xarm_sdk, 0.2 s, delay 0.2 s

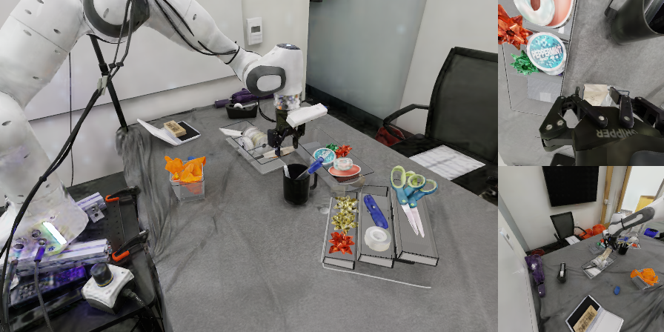R 712 -6 77, 0 1 -100, -99 -11 0, 70. Camera 246 -732 618, 33 75 -57, 89 -44 -7
arm.set_servo_cartesian([711.9, -6.4, 77.4, -179.8, 0.3, -83.6])
arm.set_gripper_position(712)

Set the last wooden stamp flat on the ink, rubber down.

arm.set_servo_cartesian([711.5, -5.8, 78.8, -180.0, 0.3, -83.6])
arm.set_gripper_position(670)
